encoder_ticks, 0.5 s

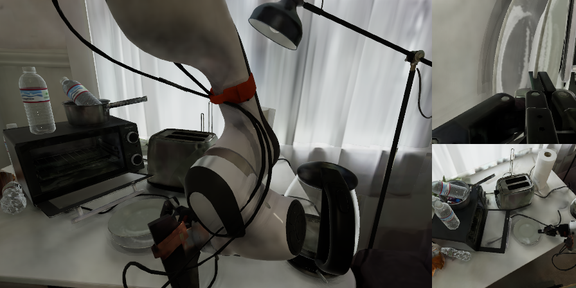R joints -25 22 -10 -141 70 110 -73, 410 -51 49, 32 82 -47, 17 44 88, 4. Camera 47 -304 403, 90 30 -33, 32 -95 2
1765,2295,1930,449,2849,3294,1218,4

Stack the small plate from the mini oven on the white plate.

1768,2308,1931,460,2848,3300,1216,14
